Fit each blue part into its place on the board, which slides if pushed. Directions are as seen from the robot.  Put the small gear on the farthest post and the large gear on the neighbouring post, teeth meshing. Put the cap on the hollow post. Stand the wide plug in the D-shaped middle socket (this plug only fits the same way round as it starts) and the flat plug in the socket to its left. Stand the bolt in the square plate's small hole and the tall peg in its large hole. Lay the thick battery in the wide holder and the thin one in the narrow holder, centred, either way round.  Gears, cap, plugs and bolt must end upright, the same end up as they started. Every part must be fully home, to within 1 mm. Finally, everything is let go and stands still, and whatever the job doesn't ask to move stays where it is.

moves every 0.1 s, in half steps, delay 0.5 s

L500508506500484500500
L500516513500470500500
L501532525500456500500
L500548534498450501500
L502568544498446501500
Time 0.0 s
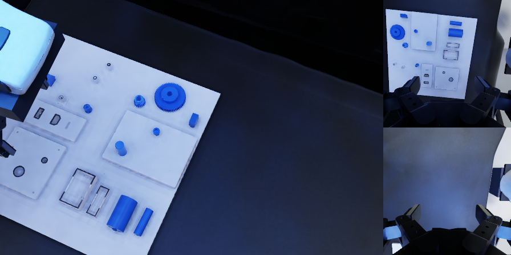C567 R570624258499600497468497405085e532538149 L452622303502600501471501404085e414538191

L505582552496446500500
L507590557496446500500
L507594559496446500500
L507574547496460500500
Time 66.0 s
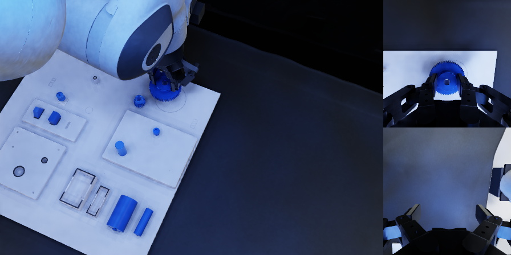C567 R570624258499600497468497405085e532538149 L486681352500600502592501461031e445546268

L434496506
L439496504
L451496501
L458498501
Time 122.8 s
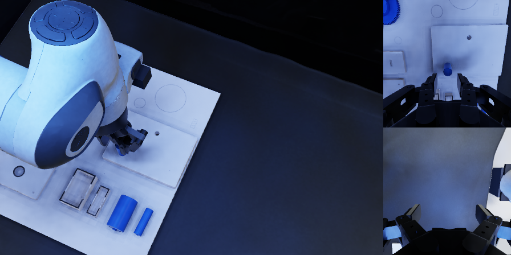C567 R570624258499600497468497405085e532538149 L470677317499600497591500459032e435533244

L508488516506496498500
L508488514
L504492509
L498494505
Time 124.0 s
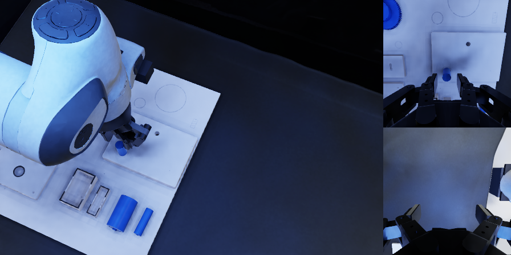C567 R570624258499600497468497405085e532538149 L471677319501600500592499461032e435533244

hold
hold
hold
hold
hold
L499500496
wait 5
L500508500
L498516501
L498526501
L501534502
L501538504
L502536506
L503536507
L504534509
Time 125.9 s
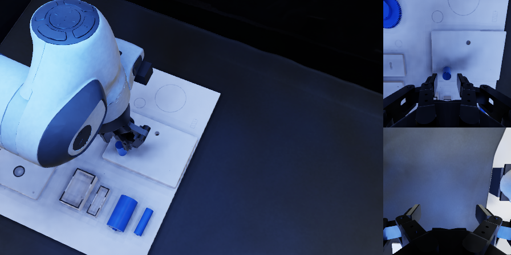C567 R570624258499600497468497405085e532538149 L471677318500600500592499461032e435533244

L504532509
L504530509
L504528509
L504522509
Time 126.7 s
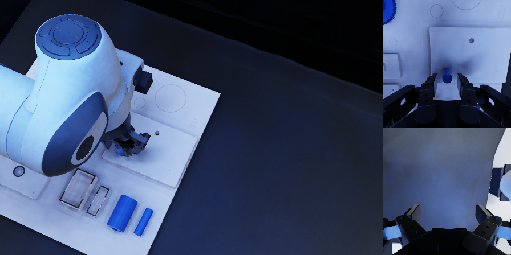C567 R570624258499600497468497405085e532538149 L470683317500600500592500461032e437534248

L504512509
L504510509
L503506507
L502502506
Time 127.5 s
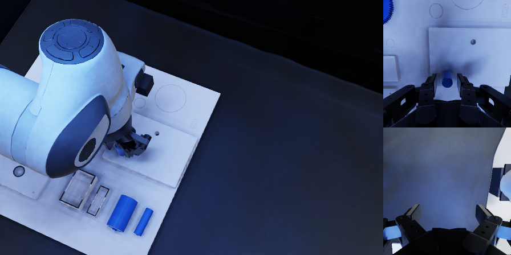C567 R570624258499600497468497405085e532538149 L471685318500600500592500461032e439536251

L499496498
L499496498
L499496498
L499496498
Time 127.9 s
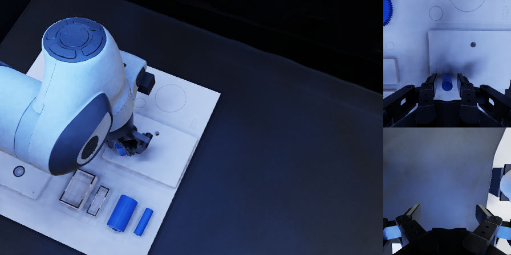C567 R570624258499600497468497405085e532538149 L471685319500600500592500461032e439536252

L499496498
L499496498
L499496498
L499496498
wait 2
L499500496
L499500496
L498500494
L498500494498500501468
L499500496498500501468
L499500496500500500471
L499500498500500500480
L499500498500500500485
L500500500500500500485
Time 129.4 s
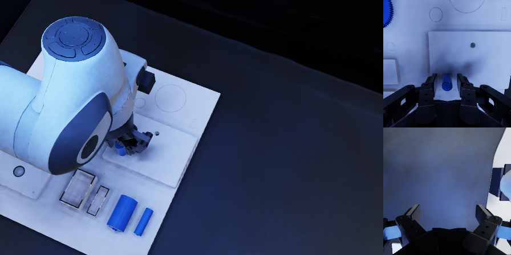C567 R570624258499600497468497405085e532538149 L471685319500600500592500461024e439536251

L500500500500500500485
hold
hold
hold
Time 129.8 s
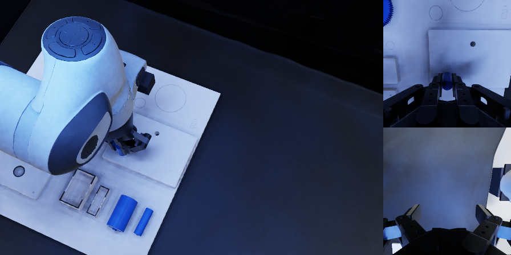C567 R570624258499600497468497405085e532538149 L471685319500600500592500461015e438535250

hold
L500502500
L500504500
L500504500
L500504500
L500504500
L500504500
L500504500
L500504500
L500504500
L500504500
L500504500
L500504500
L500504500
L500504500
L500504500
L500504500
L500504500
L500504500
L500504500
L500504500
L500488500
L500472500
L500464500
L500454500
L493442498
L486436497
L460438491
L437444485
L411456480
L397464477
L406470478
L408472477
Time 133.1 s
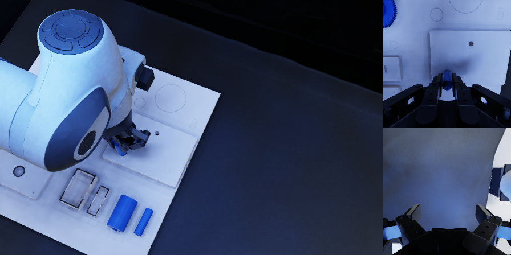C567 R570624258499600497468497405085e532538149 L470680319500600499592500461015e436534247

L411474478
L416474481
L411474480
L407476481
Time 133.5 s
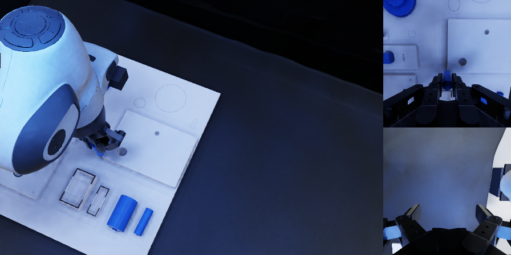C567 R570624258499600497468497405085e532538149 L456678316500600499592499461015e431532241

L421476483
L424478486
L433480487
L443480490
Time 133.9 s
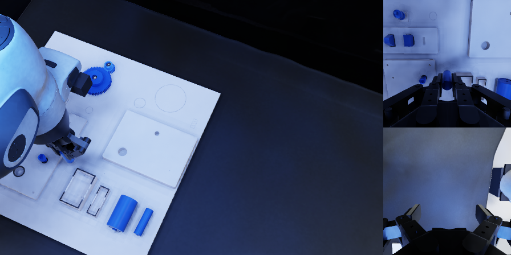C567 R570624258499600497468497405085e532538149 L445678313500600498592500461015e427531237

L452488492
L462492495
L467496497
L474496499
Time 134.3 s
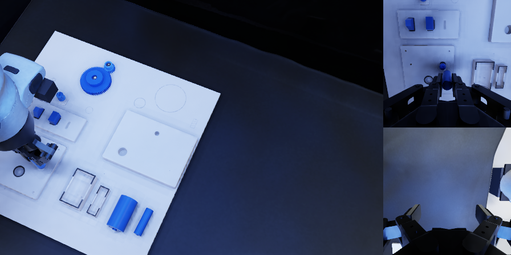C567 R570624258499600497468497405085e532538149 L433678310500600498592499461015e424530234

L479500501
L484502504
L485506506
L488508507
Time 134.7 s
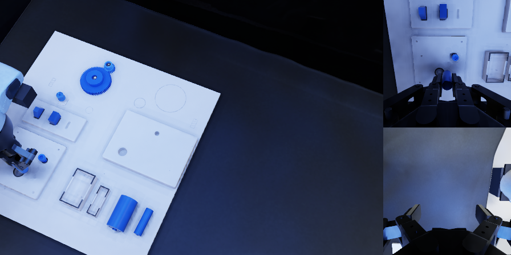C567 R570624258499600497468497405085e532538149 L427678308500600498592499461015e423530233

L488508509
L490508508
L493504509
L493498509
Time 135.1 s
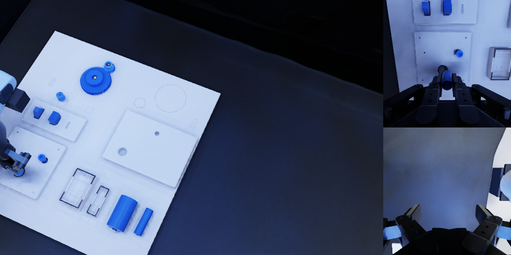C567 R570624258499600497468497405085e532538149 L425680308500600499592499461015e422530234

L493496511
L493492511
L493492511
L495492510
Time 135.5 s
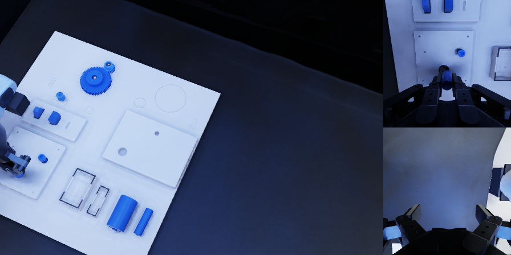C567 R570624258499600497468497405085e532538149 L424682307500600498592500461015e423531235

L497492510
L499492509
L503492507
L504494505
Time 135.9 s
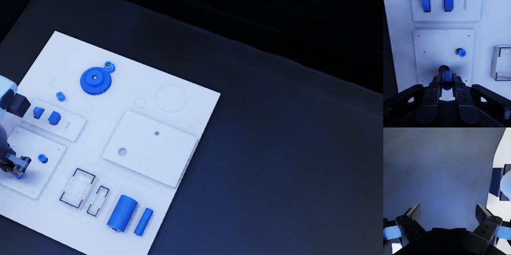C567 R570624258499600497468497405085e532538149 L424682307500600499592500461015e423531236

L507496502
L506496498
L503498497
L501498497
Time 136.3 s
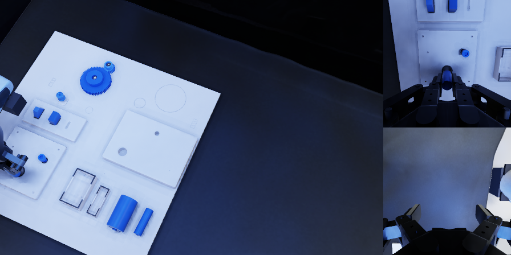C567 R570624258499600497468497405085e532538149 L423682308500600500592500461015e423531236

L500498496
L500500496
L502500495
L500500496
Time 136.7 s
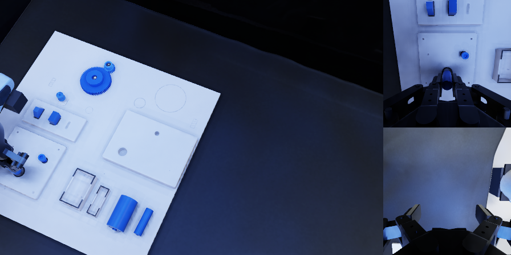C567 R570624258499600497468497405085e532538149 L424681309500600500592500460015e422531236

hold
hold
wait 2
L501504502
L501508504
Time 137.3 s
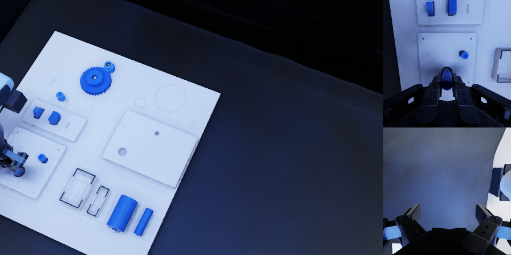C567 R570624258499600497468497405085e532538149 L423681309500600500592500461015e422531236

L501510504
L501514504
L499516503
L497518503
L497518503
L496518506
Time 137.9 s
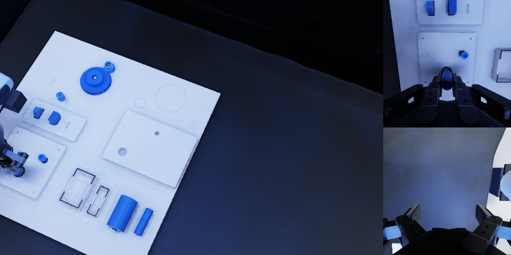C567 R570624258499600497468497405085e532538149 L424681309501600499592499462015e422531236

L496518506
L497518508
L497516508
L497516508
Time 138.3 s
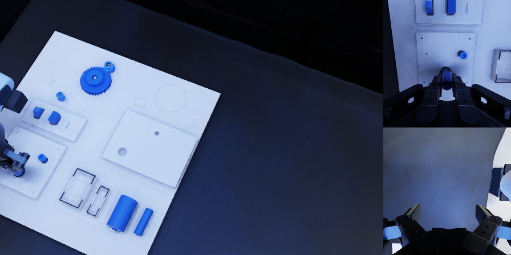C567 R570624258499600497468497405085e532538149 L424681308501600499593499462015e423531236

L497514510
L497514510
L497512508
L498510505
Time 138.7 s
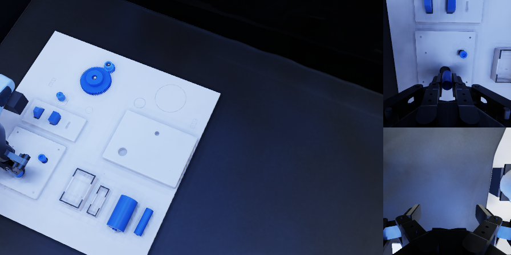C567 R570624258499600497468497405085e532538149 L424682308501600498593499462015e423531237

L497508503
L497508503
L497508503
L498506505
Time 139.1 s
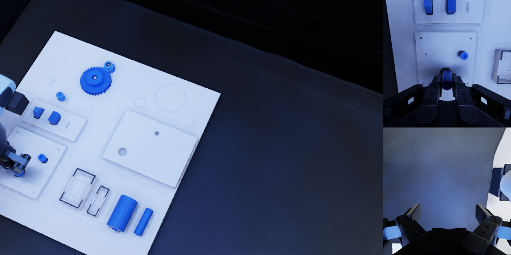C567 R570624258499600497468497405085e532538149 L424683309501600499592499461015e423531238

L496506506
L495506508
L495506508
L493506511
L493506511
L493506511
L493506511
L495508504
L499508498
L501506497
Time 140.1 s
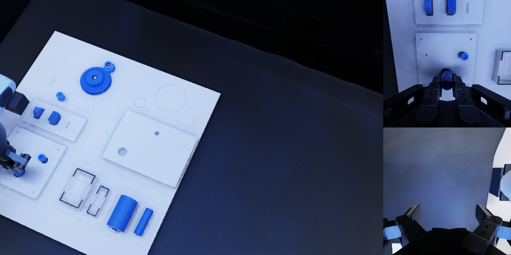C567 R570624258499600497468497405085e532538149 L424683309501600500592499461015e423531238

hold
hold
L502496499
L501496497
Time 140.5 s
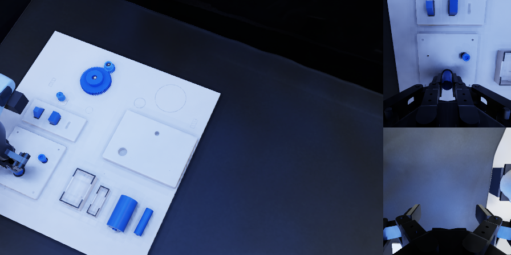C567 R570624258499600497468497405085e532538149 L423684309500600500592500461015e423531240

L501496497
L501496497
L501496497
L501496497
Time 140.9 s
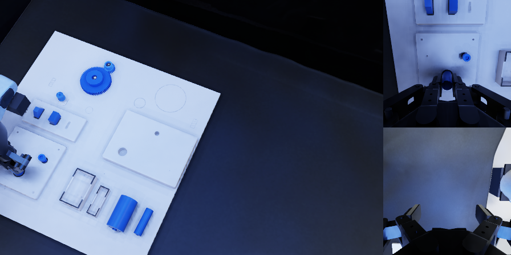C567 R570624258499600497468497405085e532538149 L424684309500600500592500461015e424532241

L501496497
L501496497
L501496497
L501496497
L501496497
L501498497
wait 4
L501504497
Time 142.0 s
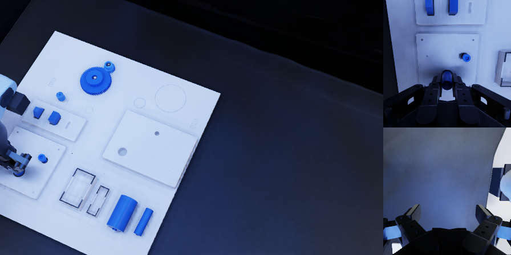C567 R570624258499600497468497405085e532538149 L424684309500600500592500461015e424531240

L501508497
L501510497
L501514497
L501516497
L501520497
L501520497
L501520497
L501520497
L501518497
L501516497
L501512497
L501512497
L501512497
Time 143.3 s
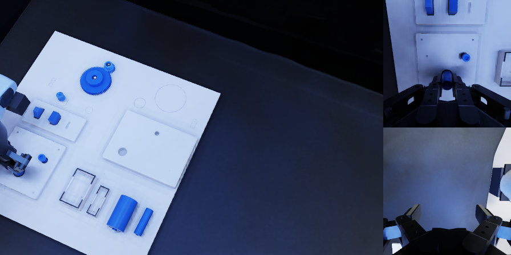C567 R570624258499600497468497405085e532538149 L424685309500600500592500461015e424532241

L501506497498502501514
L501502497498502501514
L501500497498502501514
L501496502500502500507
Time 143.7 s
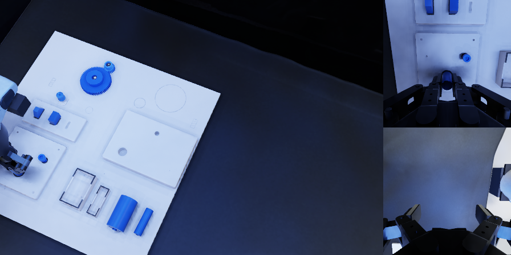C567 R570624258499600497468497405085e532538149 L424685309500600500592500462015e424532241

L498476507
L499460509
L499444509
L497430510
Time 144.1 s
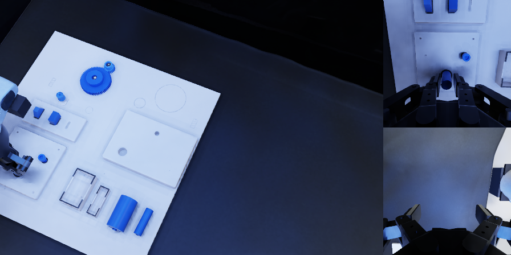C567 R570624258499600497468497405085e532538149 L424686308500600499592499461029e424532242

L495430510
L493436509
L505446502
L518454496
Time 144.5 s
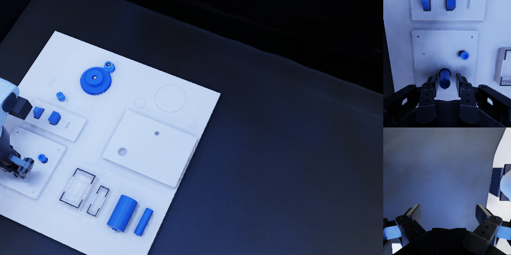C567 R570624258499600497468497405085e532538149 L425684308501600498592499461029e423531238

L541464484
L560472473
L576476465501500502513
L587480463501500502513
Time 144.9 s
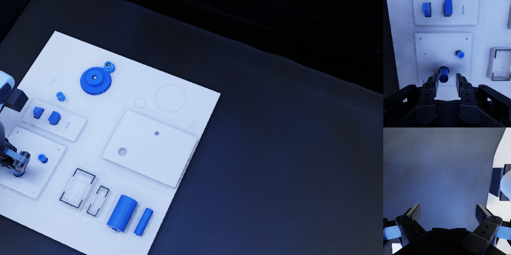C567 R570624258499600497468497405085e532538149 L426678308501600499592498461029e422530232

L583480466503500501510
L585480466
L587480465
L586480468
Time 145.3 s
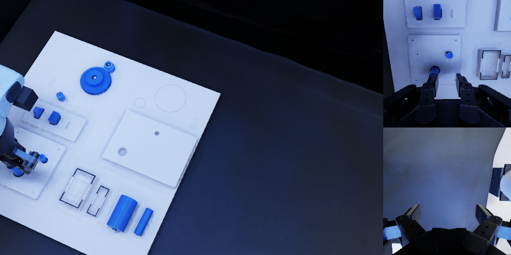C567 R570624258499600497468497405085e532538149 L434676305500600499592499460036e423530227

L590480466
L590480466
L582482469
L579484470
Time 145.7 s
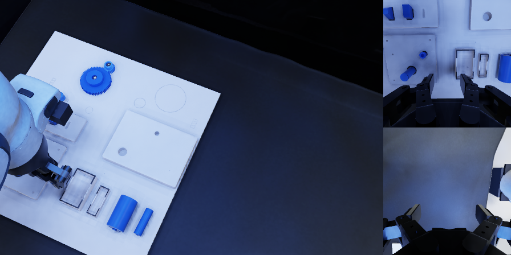C567 R570624258499600497468497405085e532538149 L447676300499600499591500459042e424530224

L572486475
L561486481
L553496487
L543502495
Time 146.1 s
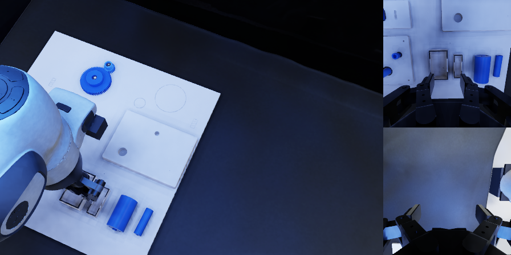C567 R570624258499600497468497405085e532538149 L458676295499600499591500459042e425530223

L538508499
L533508503
L528510506
L524510508
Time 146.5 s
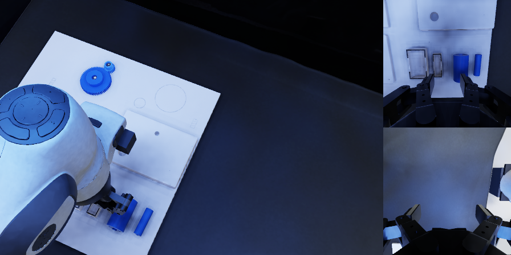C567 R570624258499600497468497405085e532538149 L467676290499600499591500459042e427530222

L523512510
L521510511
L521510511
L520508514
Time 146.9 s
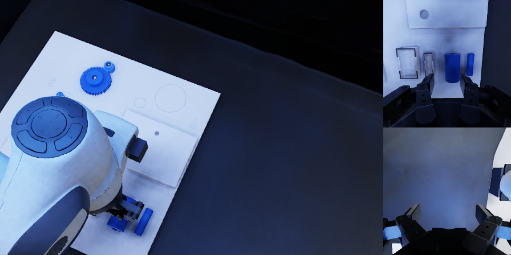C567 R570624258499600497468497405085e532538149 L470678288499600499591501459042e429530224

L518504514
L518498514
L516494515
L516492515
